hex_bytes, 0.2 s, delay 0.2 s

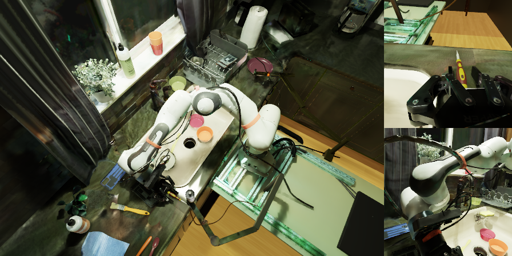R -94 1169 292, 75 49 -43, -50 -1 -87, 45. Camera 1182, 0 85 52, 100 0 0

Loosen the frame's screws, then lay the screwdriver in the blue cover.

8007FE8008047F980AEFB
